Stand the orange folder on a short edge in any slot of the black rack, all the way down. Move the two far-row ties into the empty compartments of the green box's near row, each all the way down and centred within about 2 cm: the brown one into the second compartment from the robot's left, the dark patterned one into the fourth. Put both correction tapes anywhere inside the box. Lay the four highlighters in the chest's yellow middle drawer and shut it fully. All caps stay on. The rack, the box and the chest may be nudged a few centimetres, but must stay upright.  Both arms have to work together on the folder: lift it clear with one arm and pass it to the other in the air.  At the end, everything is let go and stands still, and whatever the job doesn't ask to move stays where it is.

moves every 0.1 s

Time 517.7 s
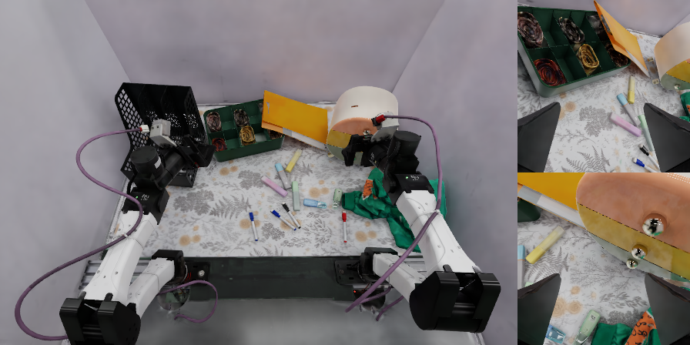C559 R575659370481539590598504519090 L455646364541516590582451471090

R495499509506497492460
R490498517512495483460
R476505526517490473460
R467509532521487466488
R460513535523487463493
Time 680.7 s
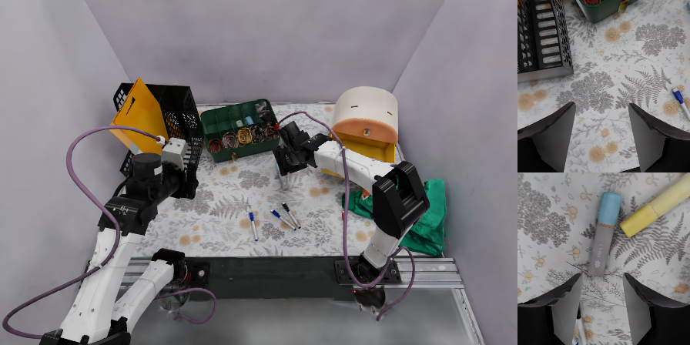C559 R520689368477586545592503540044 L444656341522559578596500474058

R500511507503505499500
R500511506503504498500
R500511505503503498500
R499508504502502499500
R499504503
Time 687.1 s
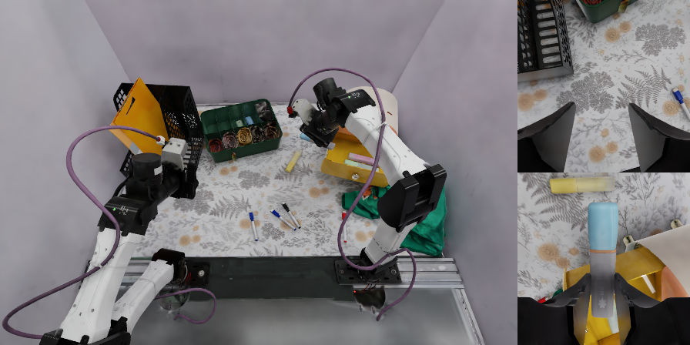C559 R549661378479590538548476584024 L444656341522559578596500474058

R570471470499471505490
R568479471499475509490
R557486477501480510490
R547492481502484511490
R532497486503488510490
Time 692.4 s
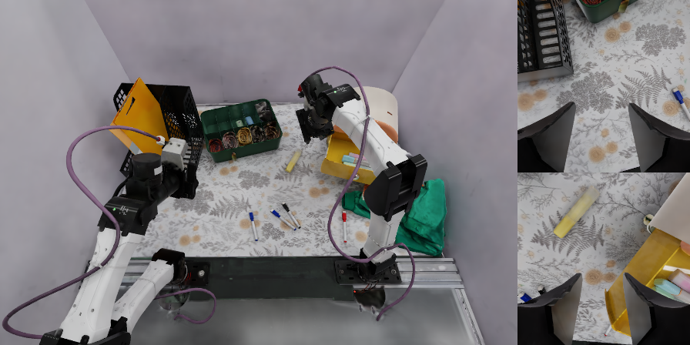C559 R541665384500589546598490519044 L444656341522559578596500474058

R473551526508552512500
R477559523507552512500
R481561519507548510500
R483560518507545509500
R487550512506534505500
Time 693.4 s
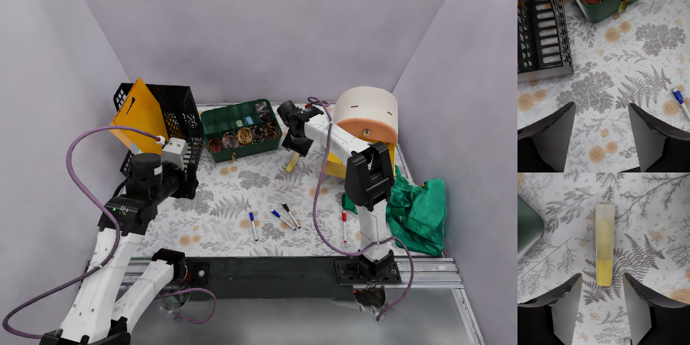C559 R531690389518588543588505452044 L444656341522559578596500474058

R501509503503503497500
R501509502502502496500
R501509501501501497500
R501508500
R501506499
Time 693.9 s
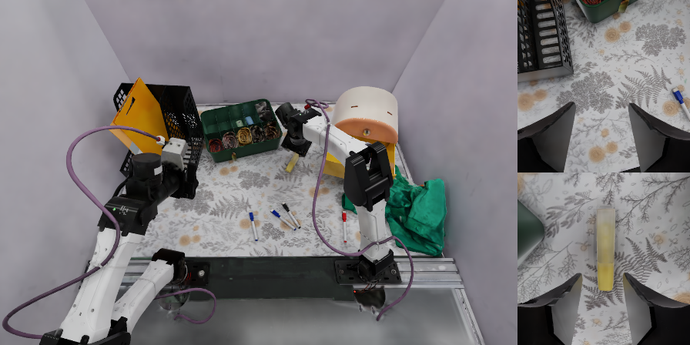C559 R531692390521587545587505451044 L444656341522559578596500474058

R501504499
hold
hold
hold
R498512502501500500500
R496524505502501500500
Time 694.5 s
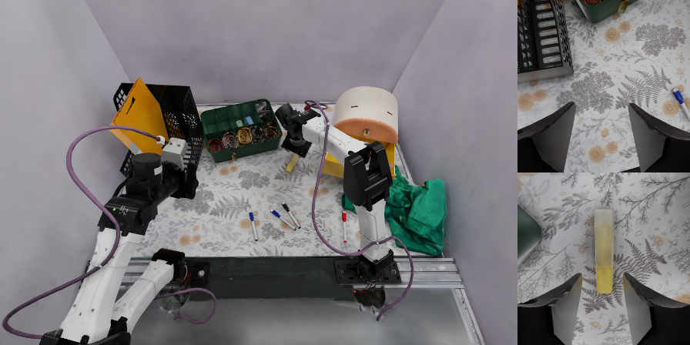C559 R531694390522587545587504450044 L444656341522559578596500474058

R497529504501501499500
R498528503500501499500
R498520502499500499500
R499513502
R499511502500500500500
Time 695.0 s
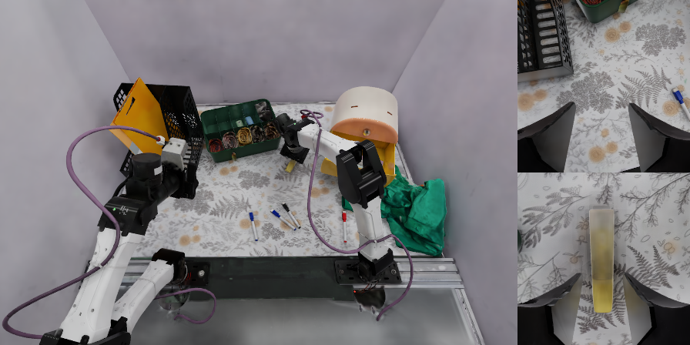C559 R531704390524587543587501450044 L444656341522559578596500474058

R500512501499500499500
R500514500498500499500
R500514500498500498500
R500508500
R500504501
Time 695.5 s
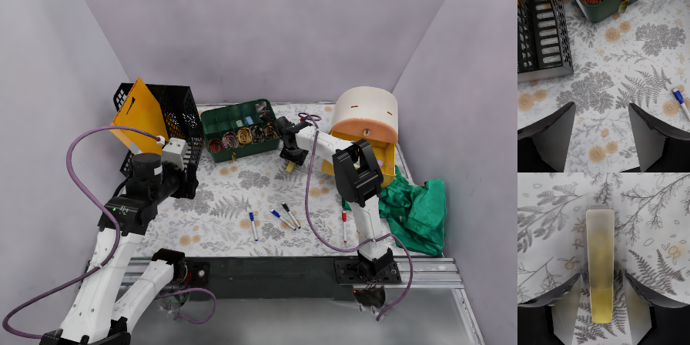C559 R531708390525587542587499450044 L444656341522559578596500474058

R500504501
R500504501
R499504501499500500460
R500504501499500500460
R500504500499500500467
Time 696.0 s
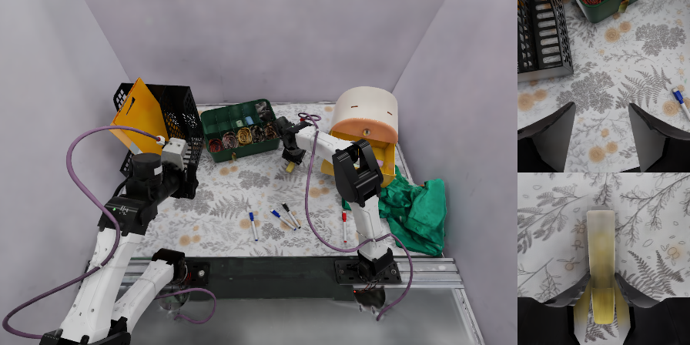C559 R531708390526587542587498450024 L444656341522559578596500474058

R499503500499500501477
R499504500499500501477
R499503500499500501477
R499503500
R499503500
R499503500
R498503499
R498503499
R499503499
R499503499
R499503499
R499503499
R499503499
R499503499
R498503499
R499503499
R499490498500499502490
R500478496502498503490
R500468492501493502490
R500458487499489501490
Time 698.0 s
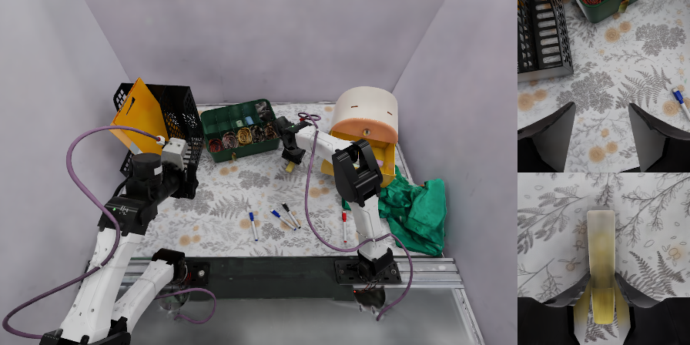C559 R531708390526587542587498450024 L444656341522559578596500474058

R501447480497482500490
R503436476496477499490
R504418470497468498490
R505406465497460497490
R507397462498453497490
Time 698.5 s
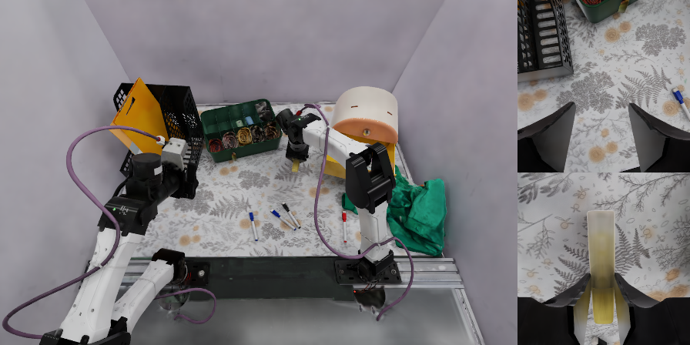C559 R532692382516590540597492478024 L444656341522559578596500474058

R509393461500449498490
R514402462501447497490
R520412463502446496490
R530428466502446495490
R540440471503445494490
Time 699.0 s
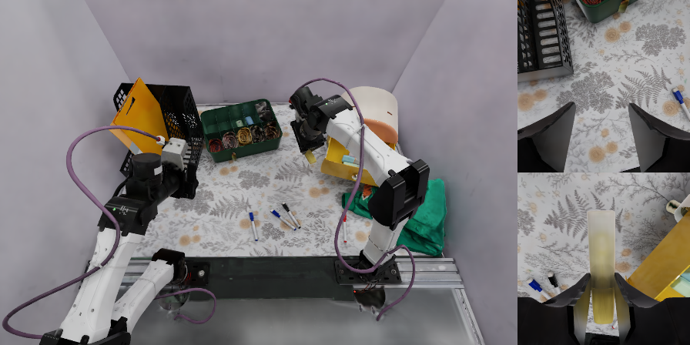C559 R537665373494591542593489535024 L444656341522559578596500474058

R551452475504444495490
R556461477505442495490
R562473477507442496490
R566483477509442497490
R562492479510449500490
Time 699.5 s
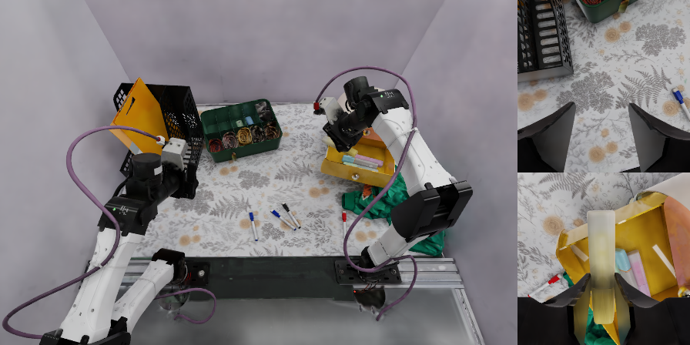C559 R564658369478591536560484578024 L444656341522559578596500474058

R556494482512455502490
R541498483511465505490
R529501483508473507490
R512507484501481508490
R499511486496487509490
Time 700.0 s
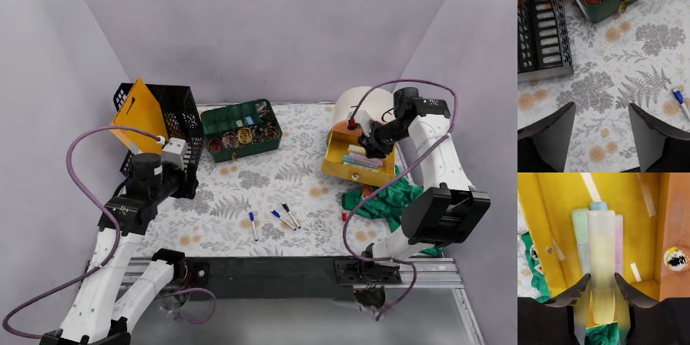C559 R584663366466589531538483591024 L444656341522559578596500474058

R491522488489490511490
R489532489483493512490
R490530490484496511490
R493521492488498510490
R493504492495498508514
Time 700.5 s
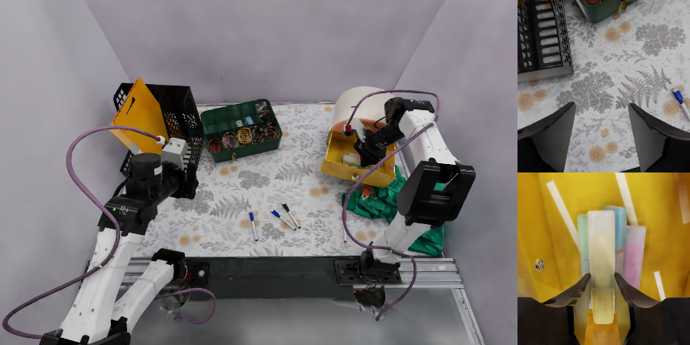C559 R584677367459590512534503594024 L444656341522559578596500474058

R492493491499498507514
R492491491499498506513
R492488491500498506500
R492487491501499505500
R492486492502499505500
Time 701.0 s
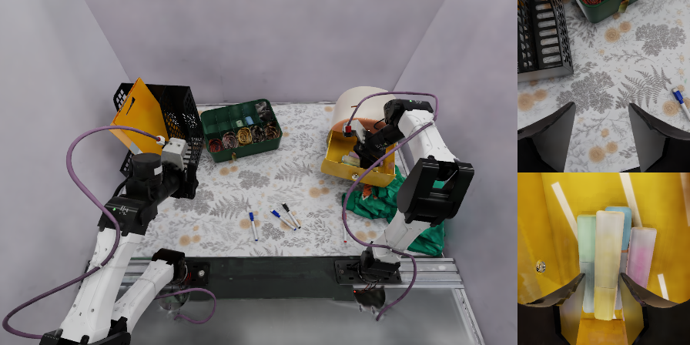C559 R583678366457590509533506594037 L444656341522559578596500474058

R493487494502499504500
R495487495502499503500
R497488496503499502500
R499491498
R500494501
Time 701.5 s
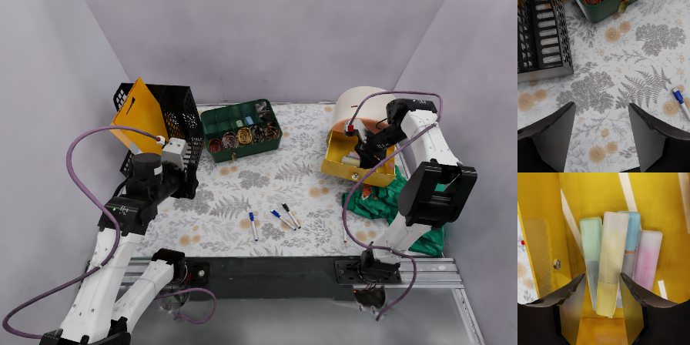C559 R581675364453588510532506595037 L444656341521559578596500474058

R501499502
R501502502
R501503502
R501503502
R501503502
R501503502
R501503502
R501503502
R501503502
R501502502
R503488504507501495500
R506473507515502492500
R508455505523507486463
R509438502529512481463
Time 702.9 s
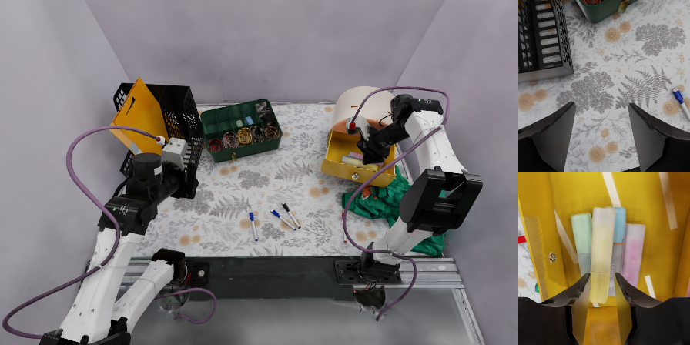C559 R583668366459588523534492594013 L444656341521559578596500474058

R501444492526523478475
R495459486521532479500
R490480484517539485500
R490489486518542491500
R491493488523544498500
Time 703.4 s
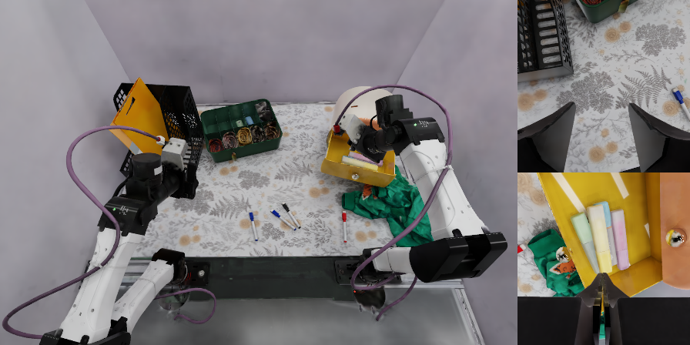C559 R576654359485586549549463579000 L444656341521559578596500474058

R490492488529545504500
R489494489533545511500
R488496491536545517500
R488501495537543524500
R489505498537541528500
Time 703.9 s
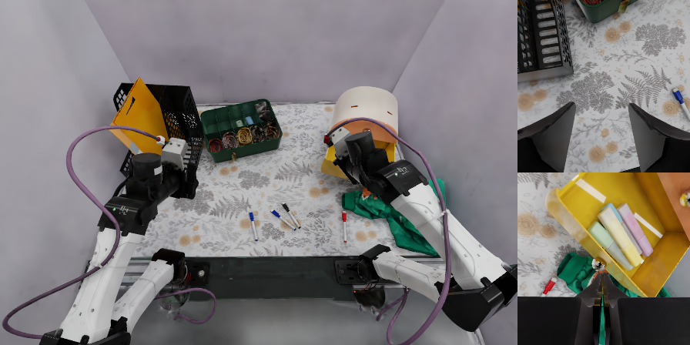C559 R566658350504566575579452538000 L444656341521559578596500474058

R493508502536540531500
R495508506535538533500
R499510510533537533500
R501511512532536532500
R503512513529533529500
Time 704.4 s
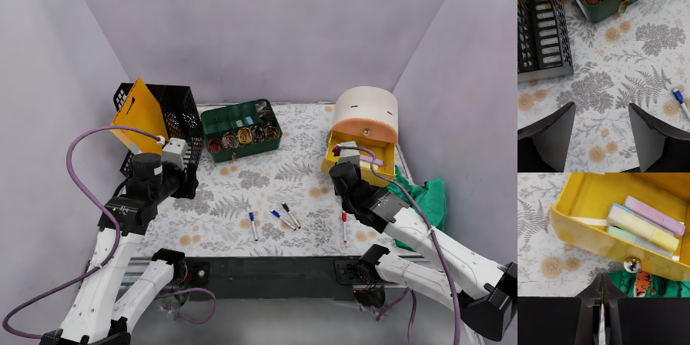C559 R563668349517545588596474495000 L444656341521559578596500474058

R505512512527531527500
R506512509521524520500
R506513506515519513500
R506506504511513508500
R506501503509510505500
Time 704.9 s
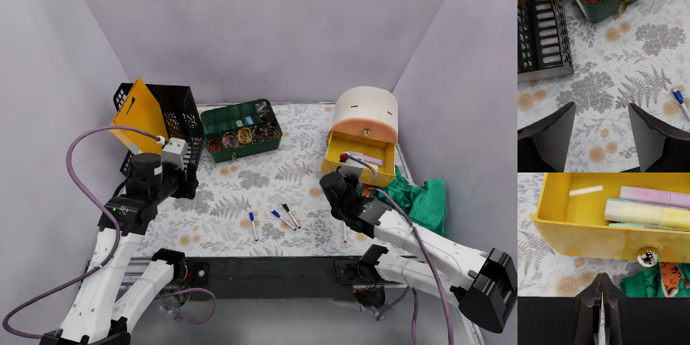C559 R563674351527537589596493474000 L444656341521559578596500474058

R507498501508508503500
R507497500507506502500
R507499500506506500500
R507499500505505500500
R506498500504505500500
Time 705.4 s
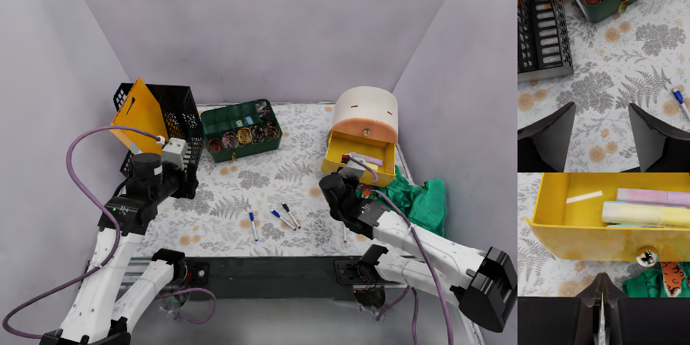C559 R563674351530534589595496470000 L444656341521559578596500474058

R505497500503503500500
R503497500502502500500
R502499499
hold
hold
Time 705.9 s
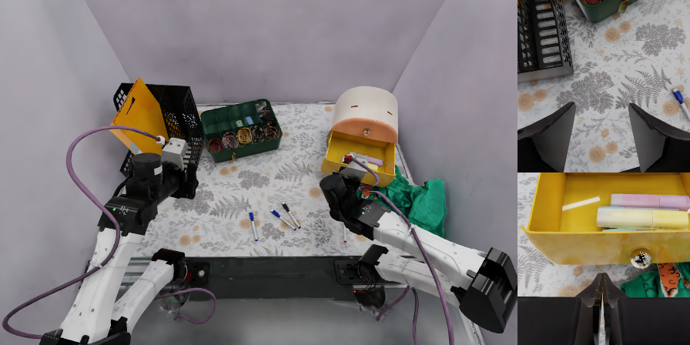C559 R564673351532531589594498467000 L444656341521559578596500474058

hold
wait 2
R498499510500497501500
R497496521502495502500
R499496530502495502500
R500496536501494501500
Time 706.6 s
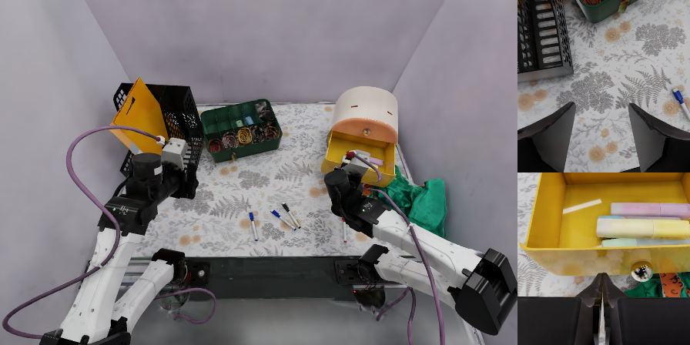C559 R566673356532530590594499466000 L444656341521559578596500474058

R501497542501493500500
R503495548501493500500
R506493553502494501500
R506489557503494501500
R506483559505494502500
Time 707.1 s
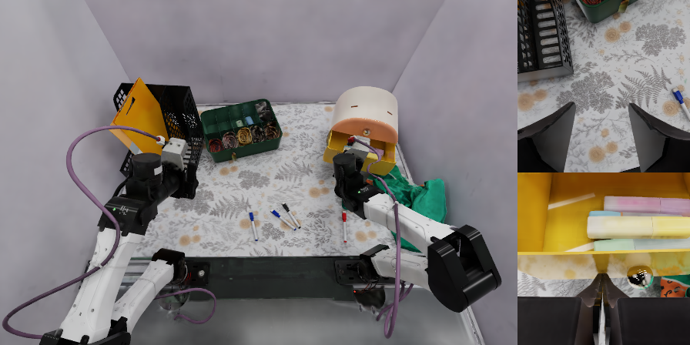C559 R573678370534535587594495465000 L444656341521559578596500474058

R506481559505494502500
R505482551505495502500
R504483543505496501500
R502484535505496501500
R501484532505496501500
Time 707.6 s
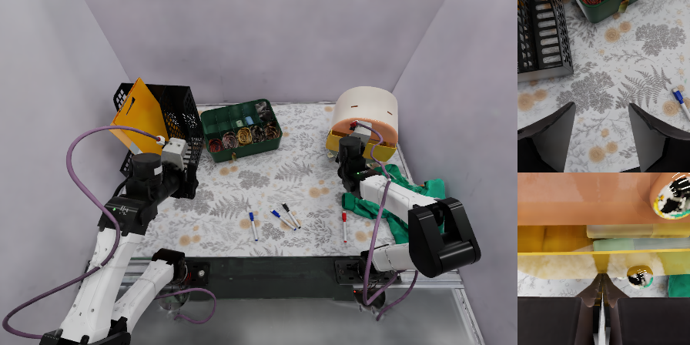C559 R577678382534535587594495465000 L444656341521559578596500474058

R502484530505496501500
R503484529505497501500
R501484523505497501500
R499484519505497501500
R497484515505497501500
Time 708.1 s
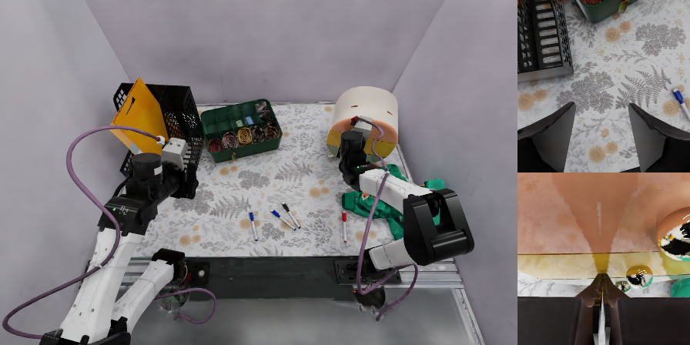C559 R578678387534536587594495465000 L444656341521559578596500474058

R497484514505497501500
R497485511505497501500
R496485507505498501500
R495486503504498501500
R495487499504499501500
R495486491503499501540
R495486483502500501540
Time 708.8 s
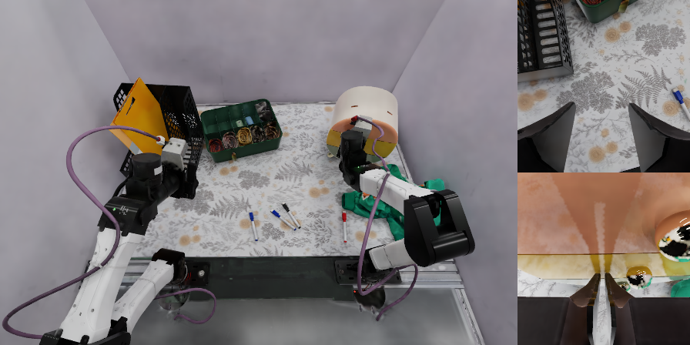C559 R578676387533534588594496466022 L444656341521559578596500474058

R492483469501501500534
R491485458
R490486460499501500500
R489487468500500501500
R495496480
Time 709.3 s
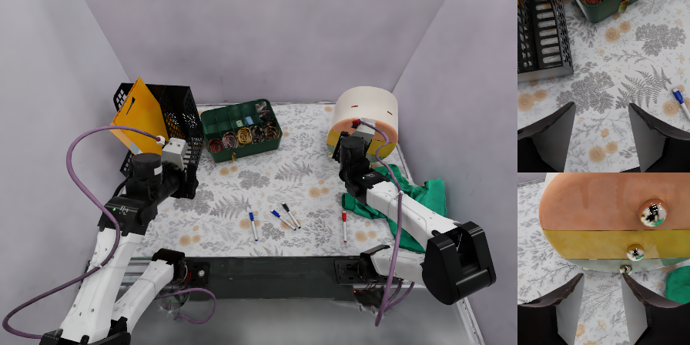C559 R572666377530529591595499468040 L444656341521559578596500474058

R500506487497501499500
R503511491496502499500
R503510493496501499500
R502508494497501499500
R501507495
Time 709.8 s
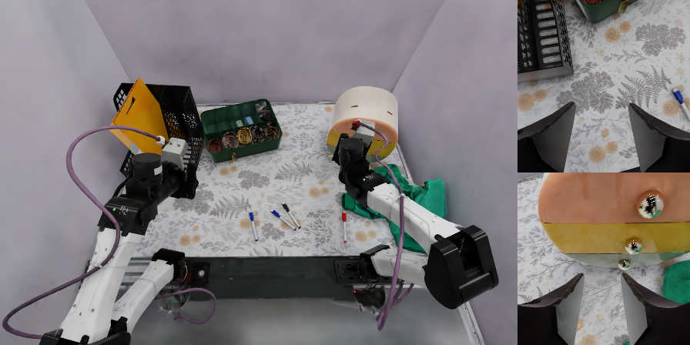C559 R572667375531531590595498468040 L444656341521559578596500474058

R501505496
R501503497
hold
hold
hold
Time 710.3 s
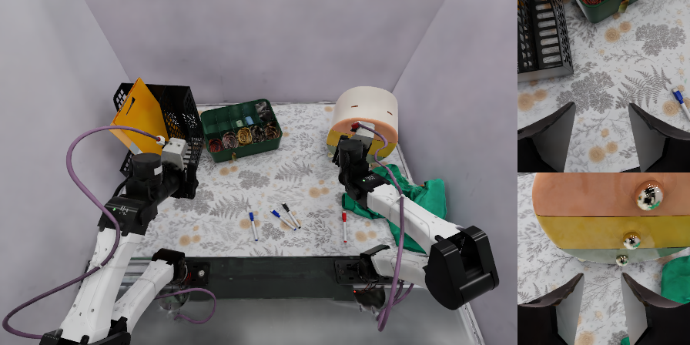C559 R572668374532532589594497467040 L444656341521559578596500474058

hold
hold
hold
hold
hold
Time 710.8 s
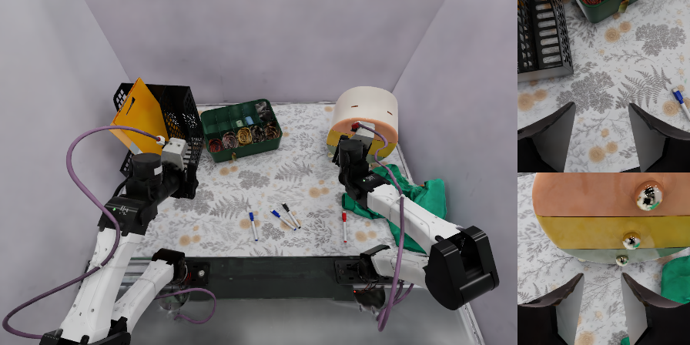C559 R572668374532532589594497467040 L444656341521559578596500474058

hold
hold
hold
hold
hold
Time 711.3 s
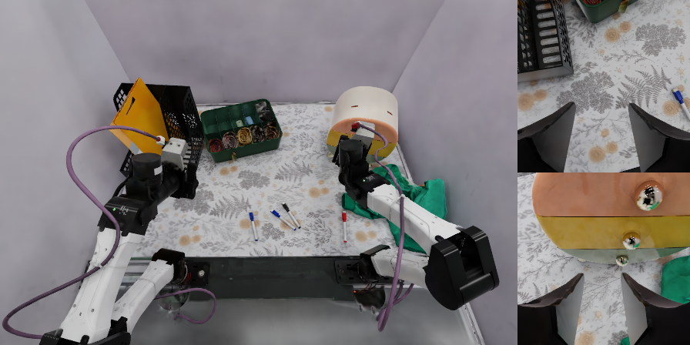C559 R572668374532532589594497467040 L444656341521559578596500474058

hold
hold
hold
hold
hold
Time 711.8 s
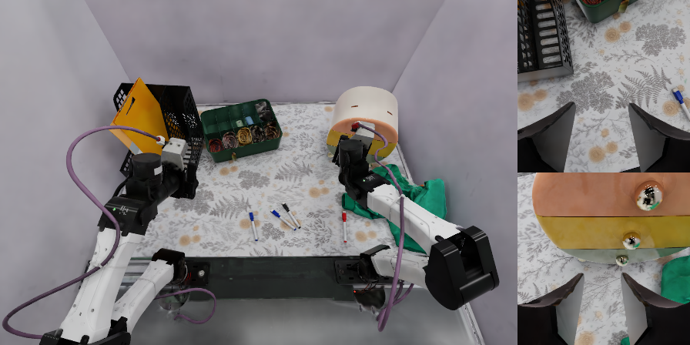C559 R572668374532532589594497467040 L444656341521559578596500474058

done
